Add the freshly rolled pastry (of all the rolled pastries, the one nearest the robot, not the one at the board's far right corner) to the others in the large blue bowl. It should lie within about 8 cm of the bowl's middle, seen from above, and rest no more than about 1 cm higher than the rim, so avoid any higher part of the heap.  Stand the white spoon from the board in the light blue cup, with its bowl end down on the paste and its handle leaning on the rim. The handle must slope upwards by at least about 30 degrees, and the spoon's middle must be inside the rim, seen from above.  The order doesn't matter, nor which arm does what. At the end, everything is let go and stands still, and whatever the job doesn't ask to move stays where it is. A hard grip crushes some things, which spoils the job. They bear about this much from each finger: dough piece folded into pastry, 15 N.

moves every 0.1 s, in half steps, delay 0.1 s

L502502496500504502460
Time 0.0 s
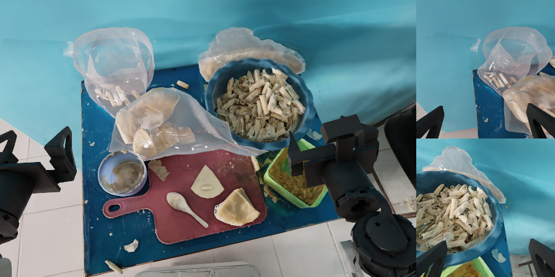C566 R553601303493538592594470519089e574586145 L434596296495535593600498506089e448587137

R504498502 L498502494498506504460
R504500502 L501508484495516510460
L504510476493522514469
R504498502 L506514468491530517485
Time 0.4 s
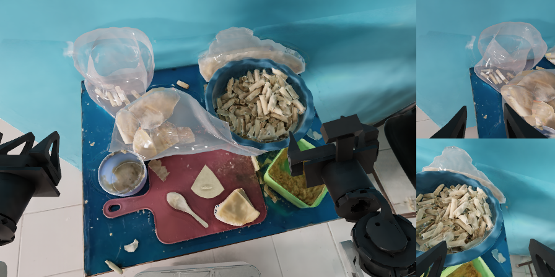C566 R553601303493538592594470519089e574586145 L435598294502538592600503496029e441586135

R502498502 L508516466491532519495
L510516465491534519500
L510516465491534519500
L514516465491536519500
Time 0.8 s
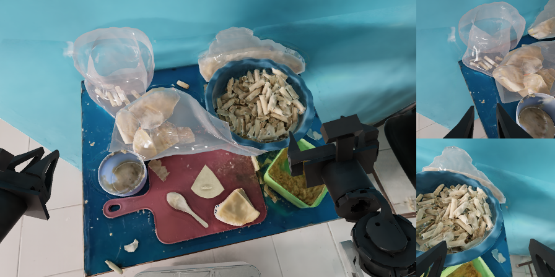C566 R553601303493538592594470519089e574586145 L438602287518546587595514473024e423581132

L510516467491536521500
L510516467491536519500
L510514467491536519500
L512514467491536519500
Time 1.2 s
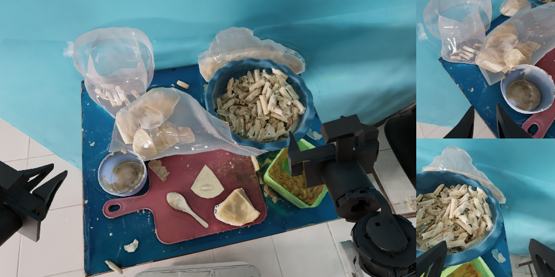C566 R553601303493538592594470519089e574586145 L441606280532556577583522449024e405575132

L512514467491536519500
L512514467493536520500
L512514467493536520500
L512514469491536519500
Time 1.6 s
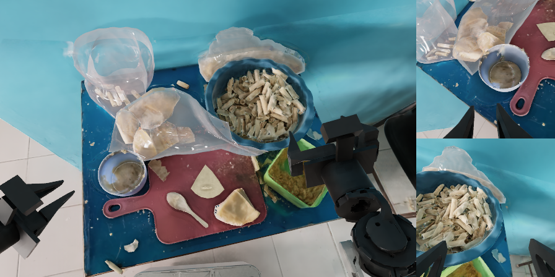C566 R553601303493538592594470519089e574586145 L444610273542566563564527428024e388567136

L512512471491536519500
L510510475493536520500
L510506477495536520500
L512508477495536518500
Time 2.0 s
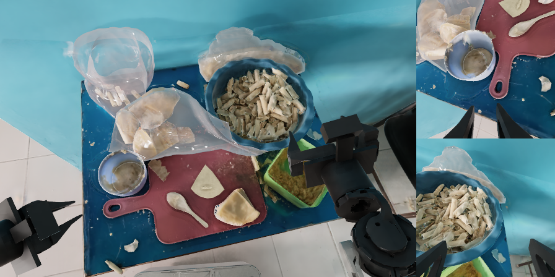C566 R553601303493538592594470519089e574586145 L447615265547576545540527413024e375560143

L512508477493536518500
L509508479493536518500
L507508480495536520500
L507510482495534520500
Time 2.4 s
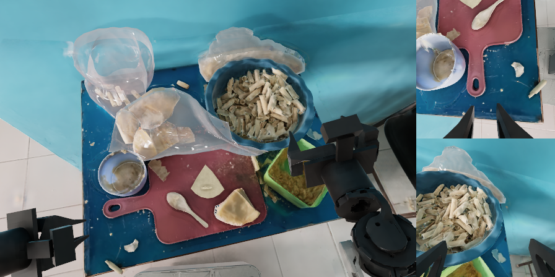C566 R553601303493538592594470519089e574586145 L451619257546584527513523404024e366555153

L509512483493534518500
L511514485495534516500
L509516487495534518500
L509520485495534518500
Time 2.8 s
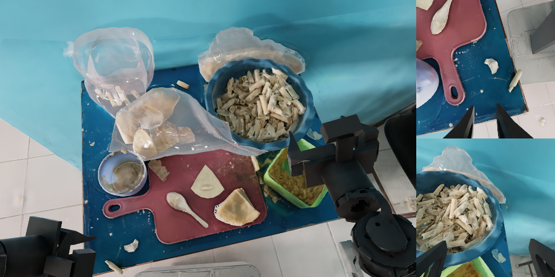C566 R553601303493538592594470519089e574586145 L454623250540591509486516402024e363554163

L511518487495534516500
L511518491495532514500
L510514495495526512500
L512510499497520510500
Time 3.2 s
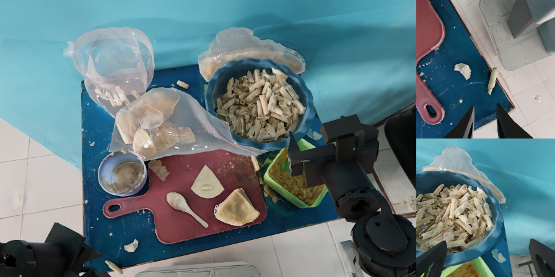C566 R553601303493538592594470519089e574586145 L455629244530595495463507407024e364557170

L510502505500512504500
L508502503500510502500
L506506498500510504500
L506506496500512506500
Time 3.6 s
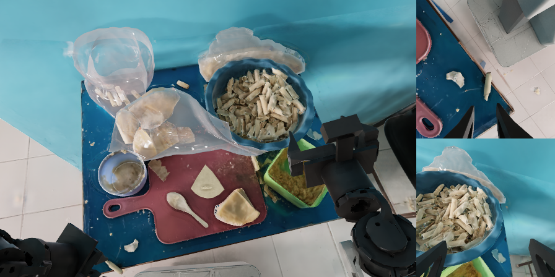C566 R553601303493538592594470519089e574586145 L456630243525596491455503411024e365559173

L508504497498512504500
L506502502500508502500
L506502504500506502500
L506504500500508504500
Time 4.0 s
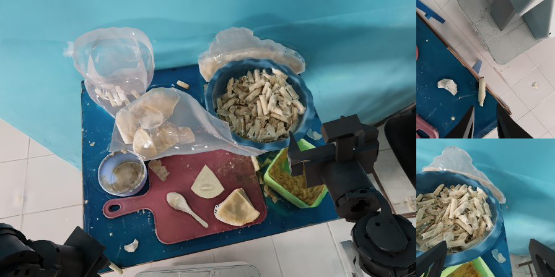C566 R553601303493538592594470519089e574586145 L456632241521597488450500414024e367561175

L506502500500506502500
L504498506
L501496508
L501496508
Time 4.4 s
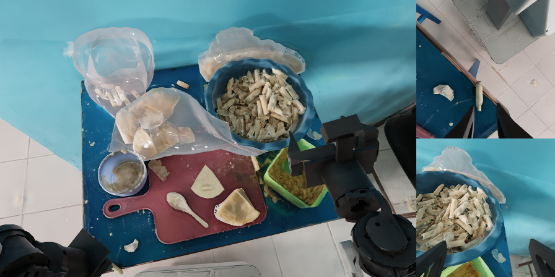C566 R553601303493538592594470519089e574586145 L457632240520597487447499415024e367561175

L502496506
L502498504
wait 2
L502504502
L504510502
L504510502
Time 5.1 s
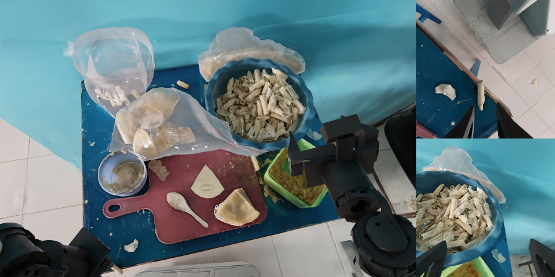C566 R553601303493538592594470519089e574586145 L457633241520597487447499415024e368562176

L504510504
L504512504
L504512502
L506512502
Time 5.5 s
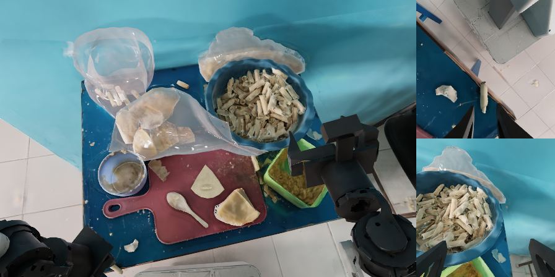C566 R553601303493538592594470519089e574586145 L458635241520597487447499415024e369563176

L506512504
L504510504
L502512502
L500514500
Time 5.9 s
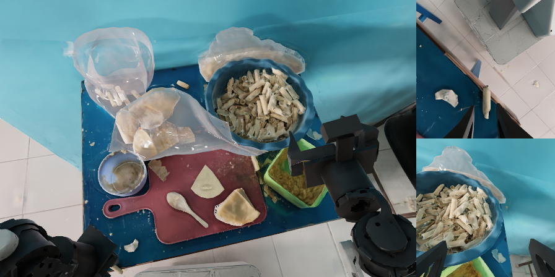C566 R553601303493538592594470519089e574586145 L459637242520597487447499415024e370564176

L500512500
L500512500
L502514498
L502512498
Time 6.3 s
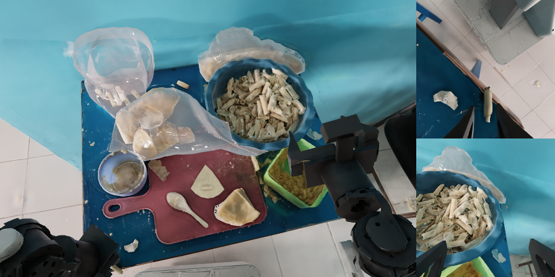C566 R553601303493538592594470519089e574586145 L459639242520597487448499415024e370565176

L500512498
L500512498
L500514496
L502512496
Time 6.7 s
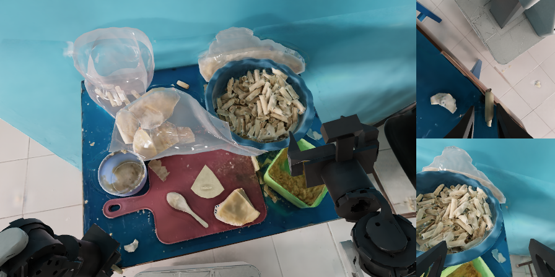C566 R553601303493538592594470519089e574586145 L459641242520597487447500415024e371565176

L502512498
L500512498
L500500500
L500500500
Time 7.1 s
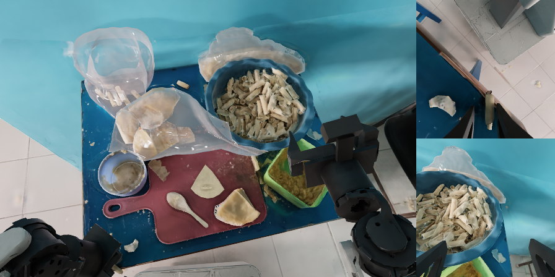C566 R553601303493538592594470519089e574586145 L459641242520597487447499415024e371566176

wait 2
L500498498
L498494496
L498496496
hold
L498500498500500500486
L498500498500500500486
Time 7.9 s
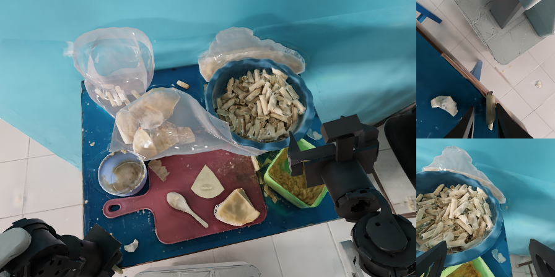C566 R553601303493538592594470519089e574586145 L459641243520597487447500415014e371566176

L500500496500500500492
hold
hold
hold
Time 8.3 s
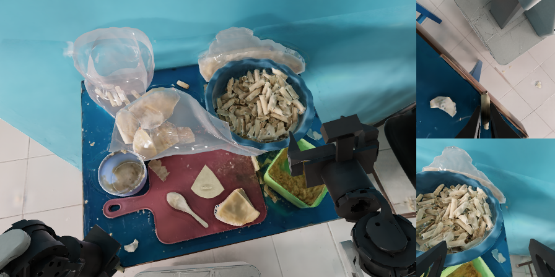C566 R553601303493538592594470519089e574586145 L459641242520597487447500415010e371566176

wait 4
L502490504
L504478506
L513460519500496500500
L522446532498492500500
